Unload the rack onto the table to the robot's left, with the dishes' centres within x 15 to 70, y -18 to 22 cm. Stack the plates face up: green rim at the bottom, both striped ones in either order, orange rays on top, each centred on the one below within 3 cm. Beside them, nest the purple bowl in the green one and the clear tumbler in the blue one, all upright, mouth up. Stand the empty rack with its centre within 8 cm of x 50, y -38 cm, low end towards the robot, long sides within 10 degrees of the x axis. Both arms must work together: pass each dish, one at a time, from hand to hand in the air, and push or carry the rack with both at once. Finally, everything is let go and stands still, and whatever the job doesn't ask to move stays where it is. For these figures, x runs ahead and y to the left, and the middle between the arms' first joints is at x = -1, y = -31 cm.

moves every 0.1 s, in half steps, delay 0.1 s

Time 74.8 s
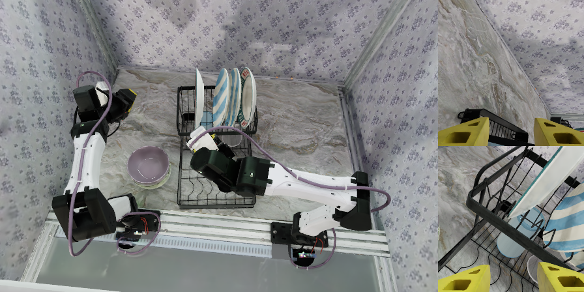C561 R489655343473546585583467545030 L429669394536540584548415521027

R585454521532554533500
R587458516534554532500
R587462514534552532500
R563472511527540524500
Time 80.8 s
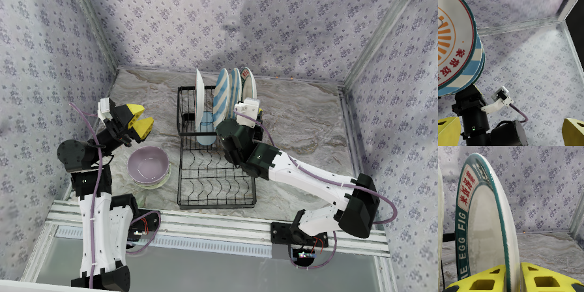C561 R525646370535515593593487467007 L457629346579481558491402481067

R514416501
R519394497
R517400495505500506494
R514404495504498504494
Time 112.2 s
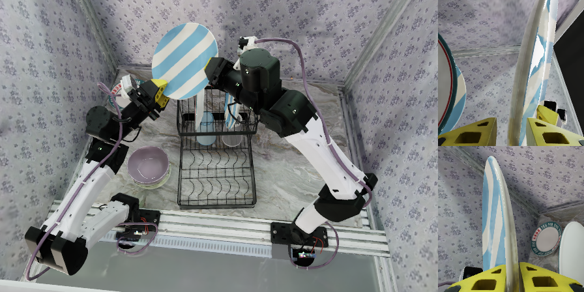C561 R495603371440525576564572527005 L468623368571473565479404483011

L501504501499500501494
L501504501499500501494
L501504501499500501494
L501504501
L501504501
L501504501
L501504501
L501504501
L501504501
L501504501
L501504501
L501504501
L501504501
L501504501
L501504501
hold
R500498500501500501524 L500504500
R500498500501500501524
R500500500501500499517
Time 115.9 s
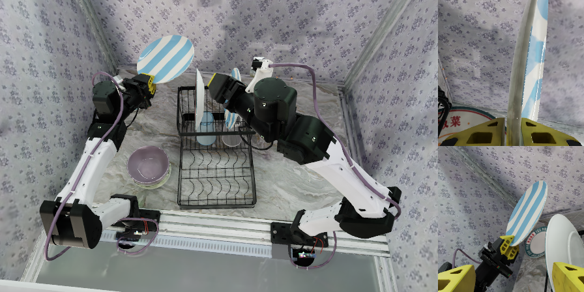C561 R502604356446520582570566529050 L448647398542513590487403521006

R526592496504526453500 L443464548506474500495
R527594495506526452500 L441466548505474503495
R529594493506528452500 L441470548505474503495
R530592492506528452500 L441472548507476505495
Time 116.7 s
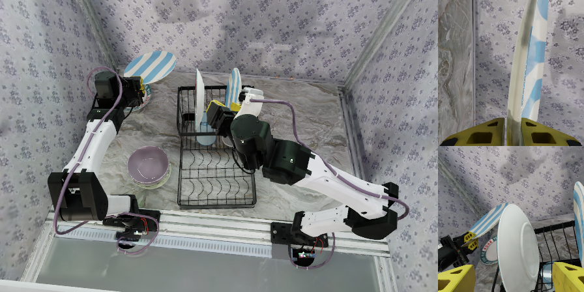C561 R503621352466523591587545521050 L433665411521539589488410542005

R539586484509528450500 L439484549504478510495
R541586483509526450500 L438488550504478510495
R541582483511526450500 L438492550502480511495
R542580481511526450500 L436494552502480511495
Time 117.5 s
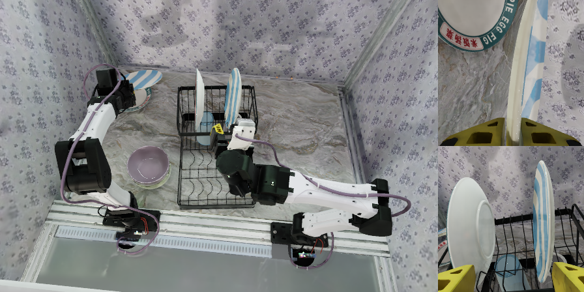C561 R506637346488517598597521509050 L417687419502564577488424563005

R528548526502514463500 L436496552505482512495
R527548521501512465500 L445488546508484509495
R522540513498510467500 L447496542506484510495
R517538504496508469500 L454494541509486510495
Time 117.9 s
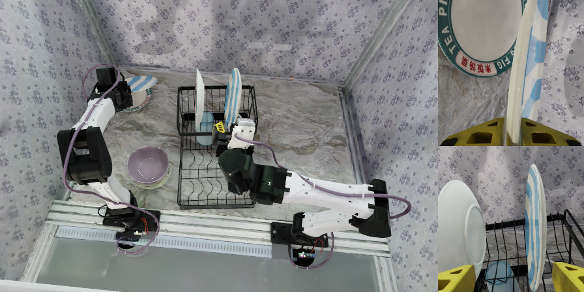C561 R507639349491514599598519506050 L410695422495570571488429569005

R515540502496506469500 L453492547511486509495
R517540501495506467500 L452490545514486509495
R518542502495508467500 L458476543518488508495
R517540501495506470500 L465468542521490508495
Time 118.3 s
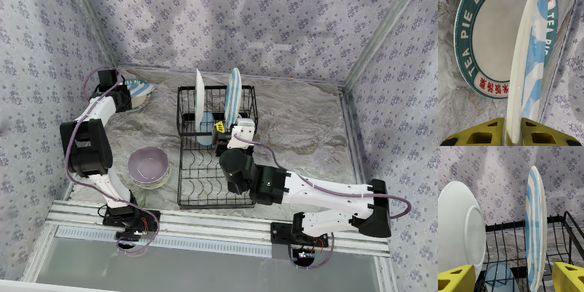C561 R507639349492513599598518506050 L406704423491575565487434574005

R514536501493506471500 L472462544524490506495
R511534501493504474500 L476464545524492506495
R508526500494502478500 L476466545525492504495
R504520502495500486500 L476466543525492504495
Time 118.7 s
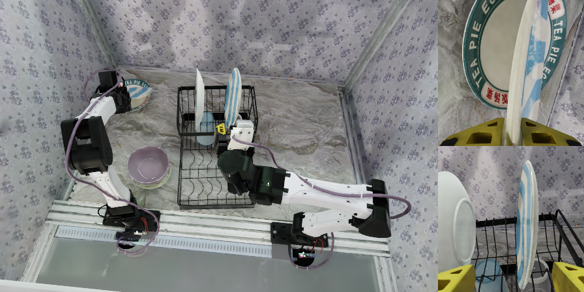C561 R508642349495515599599510503050 L405706423490576564488435575005

R500514500496500490500 L476466543527492506495
R500510500498500494500 L475470541525492504495
R497506500 L475474538524492506495
R497502500 L477476534522492504495
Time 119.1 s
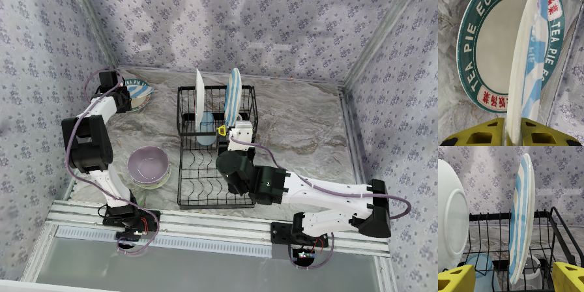C561 R509644349496517598600505503050 L404707425489575565488434574005

R494500500 L478474530521492503495
R494500500 L480470529521492503495
R496498501 L480472526520492504495
R497496500 L481472527520492504495
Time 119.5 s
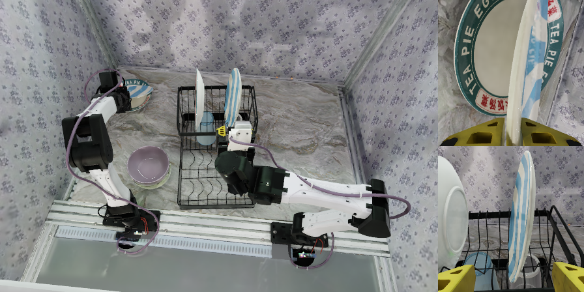C561 R508644349497517598600504503050 L404707425489575565488434574005

R499496499 L481472527520492504495
R499496499 L483472526518492502495
R499496499 L487476522517494501495
R499496499 L492482518514496501495
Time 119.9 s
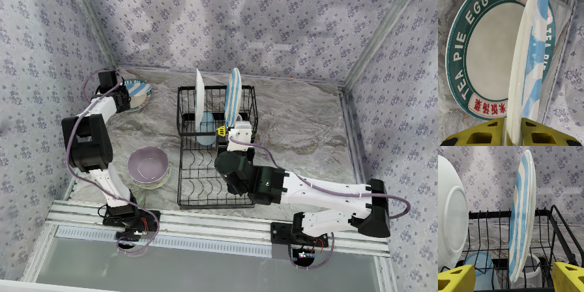C561 R508644349497517598600505503050 L402705427486572568488430571005

R499496499 L496486514510498499495
R500496500 L500490508507498499495
R500496500 L500492506
R500496500 L500496503
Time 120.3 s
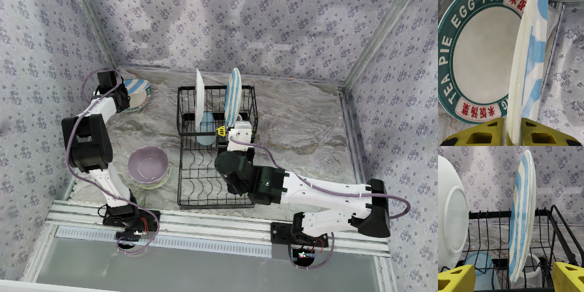C561 R508644349497517598600505503050 L401704429485569571487427567005

R500496500
R500496500
R500496500
R504498520501506501500 L501518504504502502495
R510498542501512501500 L501536510510502502495
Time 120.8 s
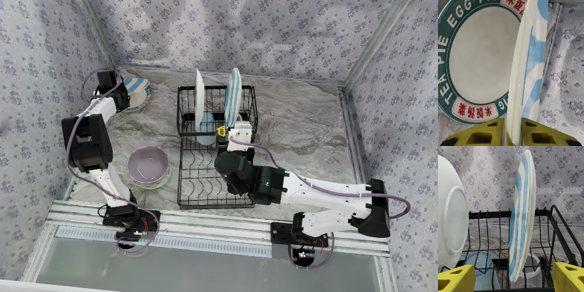C561 R509644350497517598600505503050 L401703429485568572487427567005

R515502562500518500500 L499550511510500502495
R514502570501520499500 L498554515513500502495
R508500566501516499500 L499536517513500502495
R504498561500514500500 L499516517513502502495
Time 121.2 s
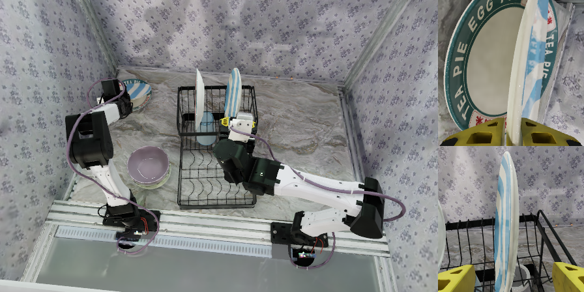C561 R513646360510517598599505489050 L401713429485565574487424564005

R500496557501512501500 L499508511507502502495
R498498552501510501500 L501506507
R497500535 L503506503
R493498519 L501506501
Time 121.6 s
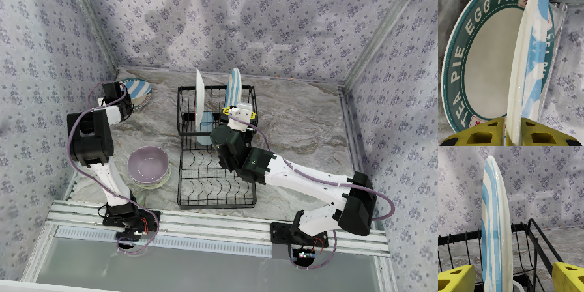C561 R514646368519516597598505480050 L401714431484563576487422562005

R491494508 L503514495492500500523
R491494508 L503522489482500498523
R491496508 L505536479468502494496
R493498507 L507550469454502493483
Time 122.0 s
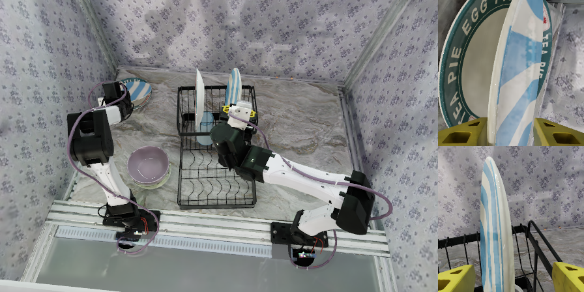C561 R514645369518516597598506480050 L401714431485564575487423563017

R494502505499498499460 L508560464445502490504
R496502501499498499460 L510570454438502491510
R499502501499498499469 L512574447438502491513
R500502500499500499489 L512570441443502490508
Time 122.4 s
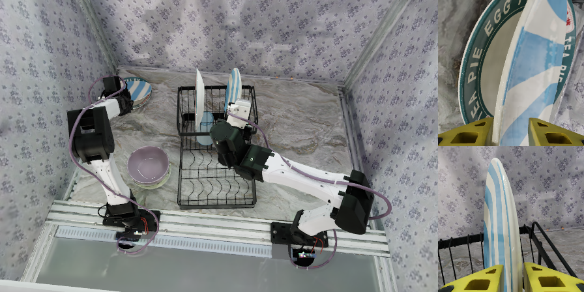C561 R513645369517516597598505482005 L401718431487576564485435574023

R506472500 L516554419454502493505
R511444501 L522540398463502495500
R518408500 L546500389481510490539
R529378496502502506496 L570452389497518487539
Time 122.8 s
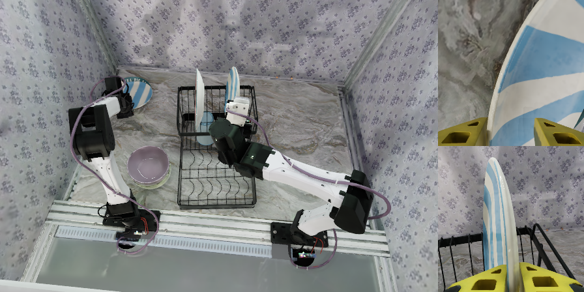C561 R512642370516518597599501484005 L402724422488583554483445582046

R536364495505504509496 L589404410515526484520
R539364492505504506496 L601390424524530482500
R539374481505502503496 L611406423524536479500
R540382470504500499496 L610424416520536477500
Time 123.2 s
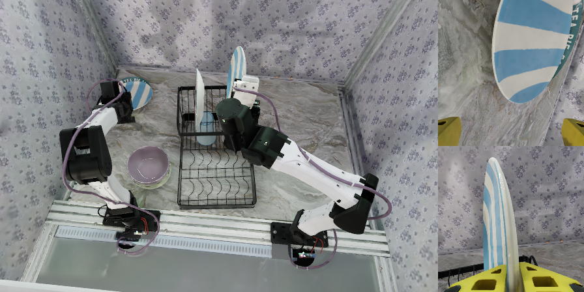C561 R516620370515516597599505484005 L413702414498570571488429569066

R543396437507492499496 L604432413518536478500
R545404409511486501496 L603430414521536479500
R545408391515478508496 L597430414524536479500
R555394384519474521496 L594434413524536479500
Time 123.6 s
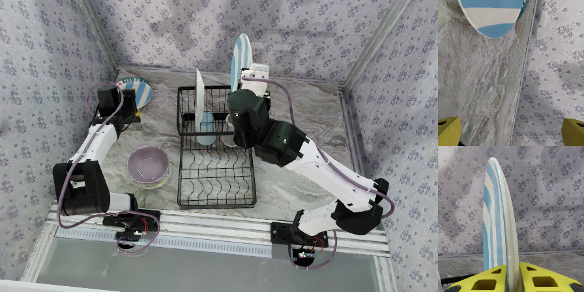C561 R517609361506515599600501494005 L426684404514552584492416554066

R553402415516480534496 L584448417518534481500
R540420448512484538496 L577460424515532484500
R521438473508486536496 L565472432511530485500
R501450480505480539496 L562478431509528486500
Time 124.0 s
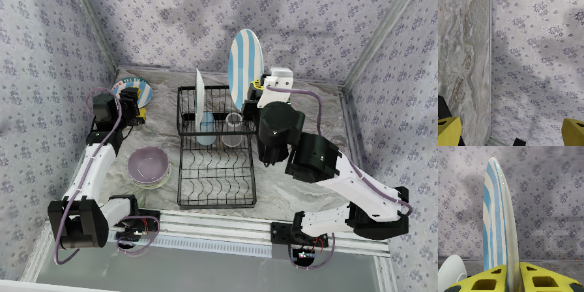C561 R522598351495509599599511504005 L436670394528533590493407537066

R490450480503474543496 L559476431509528486500
R488446481503474546496 L558478433509528489500
R480450486499472547496 L554476431511528488500
R469456493496472547496 L552478429512528489500
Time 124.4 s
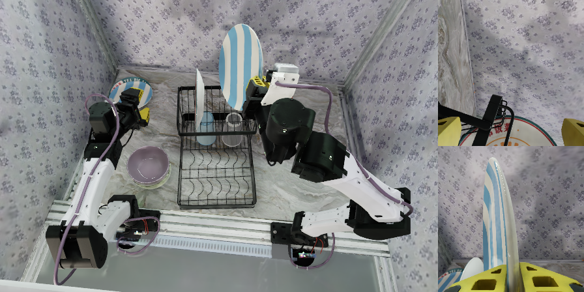C561 R520594349484509598597521513005 L441660386537520591491403524066

R463464495493472544496 L551484431509528489500
R459478502489472542496 L548482428510528491500
R457484506485472543496 L547482429510530491500
R458484507485474543496 L545486430509528492500
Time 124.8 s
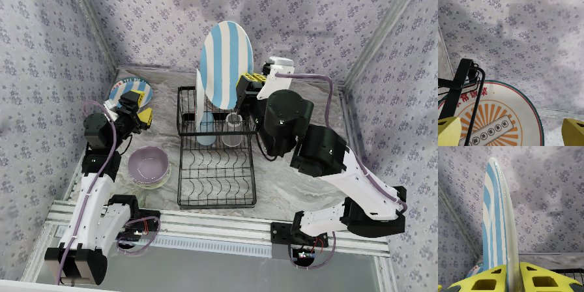C561 R513594351470513595591534524005 L447649375547501588488401508066

R454490509482476543496 L544486429509528492500
R453496510480476544496 L541486426509530492500
R455496510480478544496 L537488430509528492500
R458496510478480544496 L534490430510528494500
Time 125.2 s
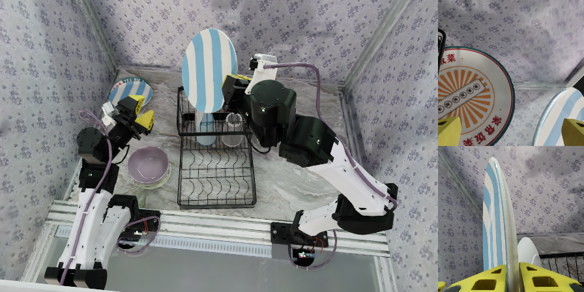C561 R505599355460521589586543528005 L451640364555486583484401494066

R463490506479482543496 L532498437506526495500
R467482505483484542496 L527504444503524497500
R474476501488488540496 L525508453500522497500
R485462498494492538496 L520520471494518500500
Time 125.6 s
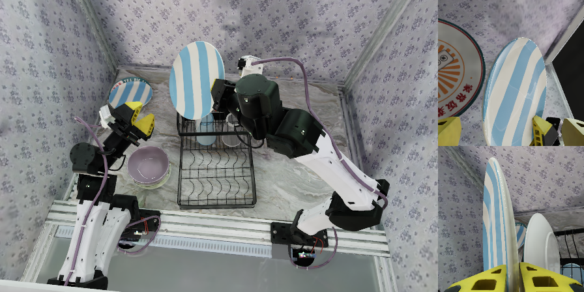C561 R499608359452531582581552527005 L454632353561473574479404482066

R489456497498494537496 L520526477490516501500
R490456498501496534496 L517528480489514502500
R492454500500498533496 L515528481489514502500
R493458501501498531496 L514530482489512502500
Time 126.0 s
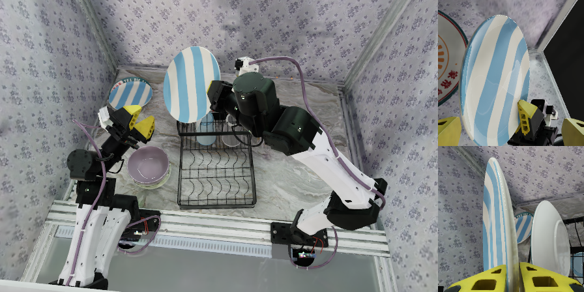C561 R497610360447534578577558527005 L455629348564467569477405477066

R491460502501498528496 L515530487489512502500
R494456502503498530496 L513532488489510502500
R493458501503500530496 L513532491487510501500
R493458501504500529496 L513534494486510502500
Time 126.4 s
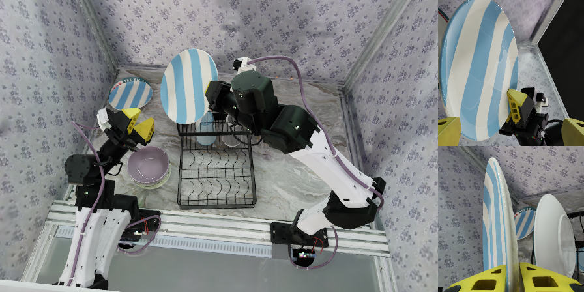C561 R495612361445536575575561526005 L456627344566464566475407474066

R496456501504500526496 L510538499484508503500
R496456501506502524496 L510540505481508503500
R499456501506502524496 L511542506480506504500
R500452500508502525496 L509544508480506504500
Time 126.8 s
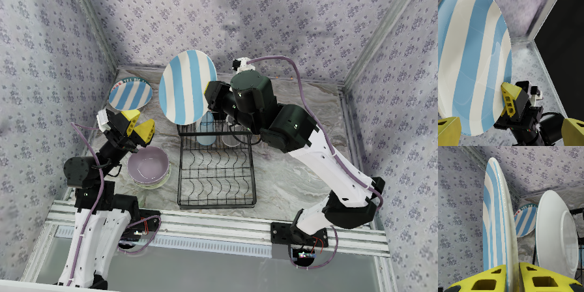C561 R494613361444537574575561525005 L456626343567463564474407473066

R501448499508502525496 L508544509480504504500
R503448500510502523496 L506544510480504504500
R503448500510502523496 L508544512480504504500
R503450500511502522496 L508542515480504504500
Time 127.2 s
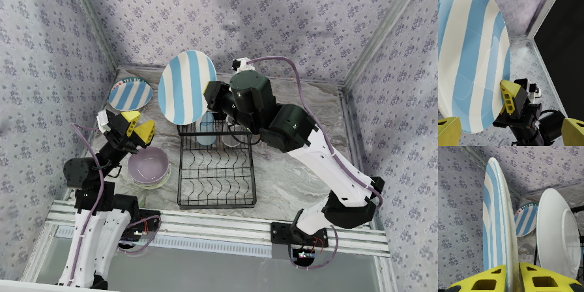C561 R494612361444536574573564524005 L456627342568463564474407474066

R504456499510502518496 L506536513481502503500
R506464498509502513496 L504526510487502503500
R507472496507502507496 L502518506491500502500
R506484498504502504496 L500510506
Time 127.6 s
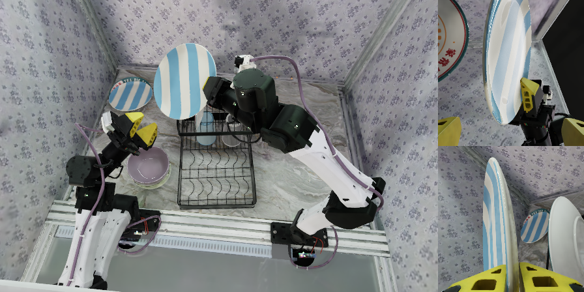C561 R494608361442530575569568526005 L457631344569468565475405480066

R503494500 L500504503
hold
R501504501
R501504501 L497496500
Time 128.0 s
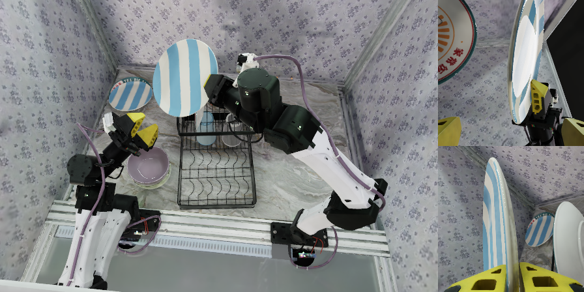C561 R495606361441528576567569527005 L457632344569470566475405483066

R500504500 L497496500
R500504500 L499496501
R500504500 L499496501
R499504501 L499496501
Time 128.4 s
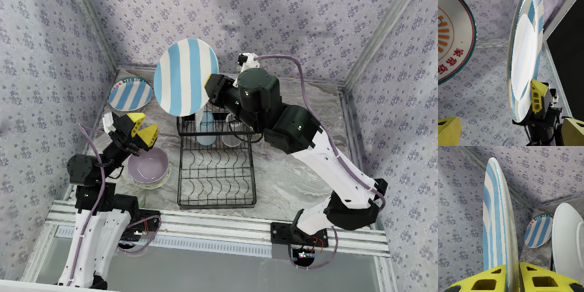C561 R496606361442528577568569527005 L457632344569470566476405482066

R499504499 L497496500
R499504501
R499504501
R499504501 L501496499
R499504499 L519494510497496497500
R499504499 L537492521493490493500
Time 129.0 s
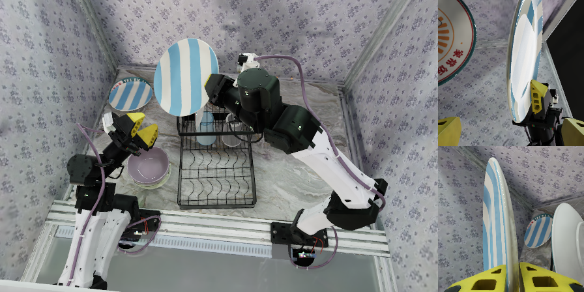C561 R496606361442528577568569526005 L458632344569469566475405481066

L530496524492488494500
R499504501 L510494550492474497500
L494486562496466498500
L507478547499478499500
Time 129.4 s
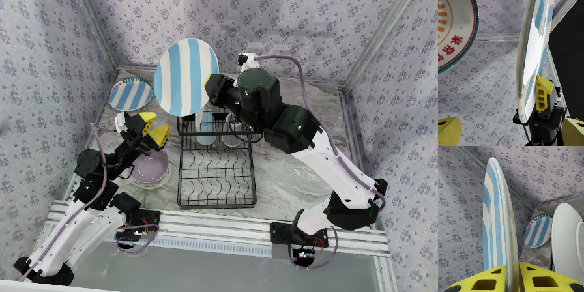C561 R496606361442528577568569526005 L465634348568472568474404487066

L510468529503488497500
L503454519509490495500
L500446508512494492500
L504446504512496492500
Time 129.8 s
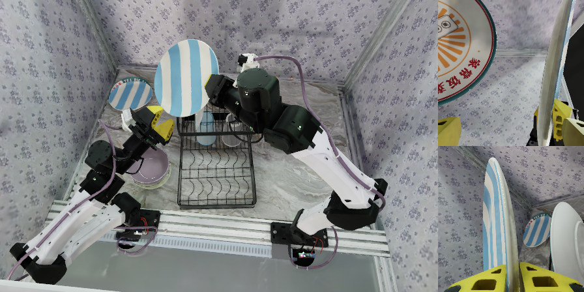C561 R496606361442528577568568526005 L467635353565475572476404488066

L507450505510498494500
L508454506510500494500
L507454507510500494500
L503456503510500494500
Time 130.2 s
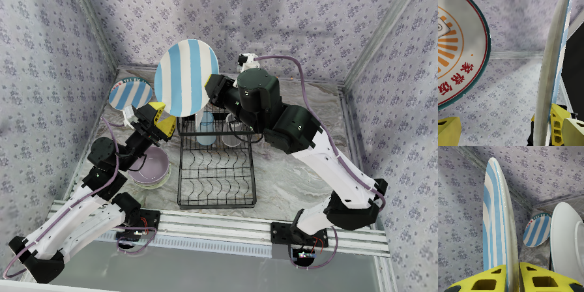C561 R496606361442528577568568526005 L469634354564475572476404488066

L500456497510500494500
L498456494510500494500
L498456494509500495500
L498458494509502495500
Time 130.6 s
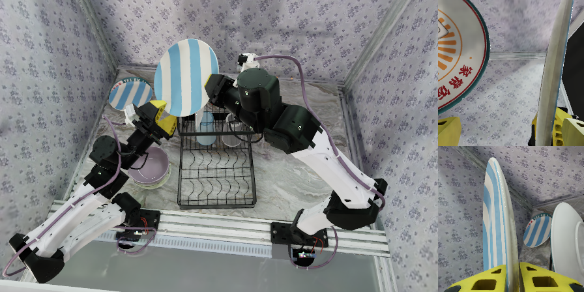C561 R495606361442528577568568526005 L469633355564474573475404487066

L499462493509502495500
L500472494507502496500
L500486497
L501492499
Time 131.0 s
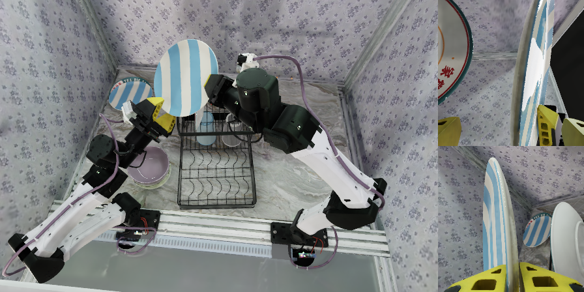C561 R495607361442528576568568526005 L469629355563470572473405484066

hold
hold
hold
L501502499499500501460
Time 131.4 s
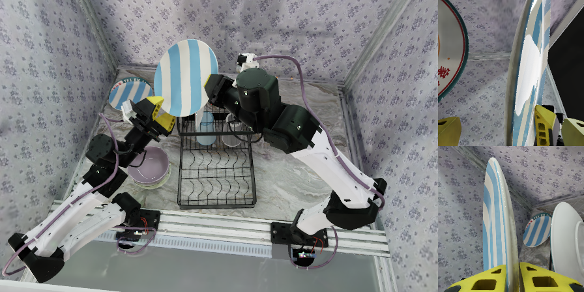C561 R495607361442528576568568526005 L469628355563469572473405483066

L501502499499502501460
L501502499499500501460
L501504499499500501473
L501506501499500501484
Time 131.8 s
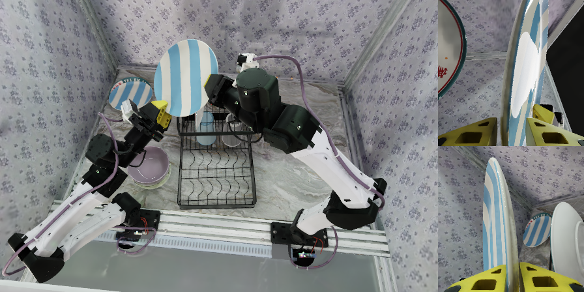C561 R495606361442528577568569526005 L469628355563470571473405484005

hold
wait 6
R500502500500500500524
R500502500500500500524
R501506499500500497517
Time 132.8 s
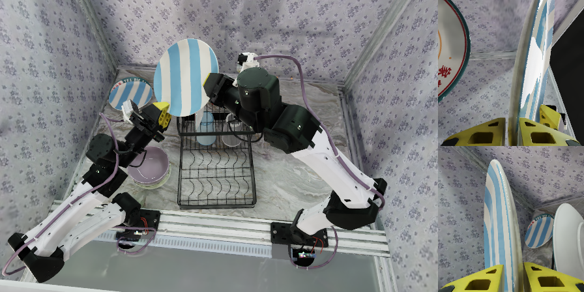C561 R495605361442526577566570527028 L469629355564472572475404485005

R503512497 L499492496
R504512499 L499492496
R503512500 L497492497
R514510485 L497492497
R522504470 L497492497
R537500451 L486484520498492494496
R545498433498498494500 L475476547492484494496
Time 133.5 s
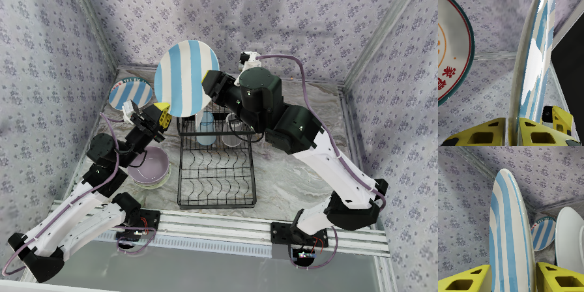C561 R497603359442525578566570527028 L469629355564472571475405485005

R543504437495498494500 L463476573486474494496
R534514448493498493500 L455474588481470493496
R524536470490500485500 L453468579481472490496
R498558491493504477523 L448462571485474489496
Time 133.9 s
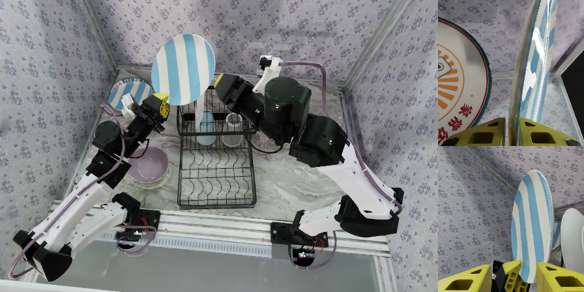C561 R504596350440518578561573531028 L466633368555482581480402493005

R481570506497506473523 L445458565489474488496
R469574514503508470512 L445458565491474490496
R462570520510512469500 L450470564489476494496
R458562522517514471500 L450480564488478495496
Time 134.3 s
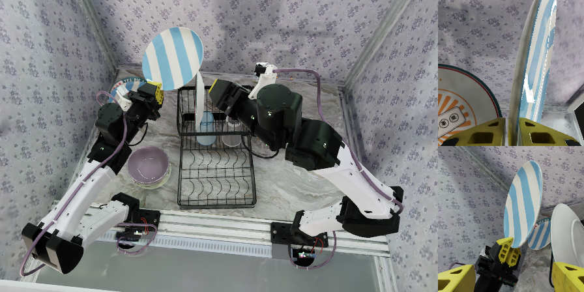C561 R502601350443522579567568529050 L459636382543494590482402502005

R453560526522516470500 L447488563486478496496
R462554523516514473500 L461478543495484494496
R460554522516514473500 L464480540495486494496
R459558520517516471500 L459480542495486497496
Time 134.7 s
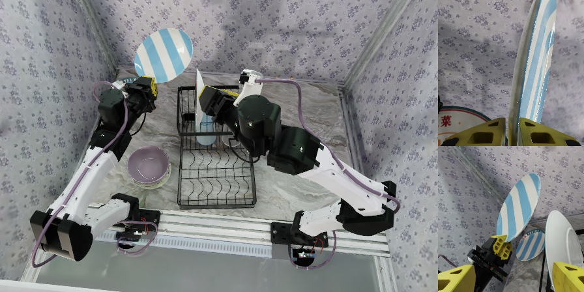C561 R497606352450518585574560530050 L451643392532508594485402513005

R452572518519516467500 L449482554492482497496
R456566517513514470500 L459474542497486497496
R459568515515514468500 L462482539496488498496
R464566511516516470500 L461488540494488500496
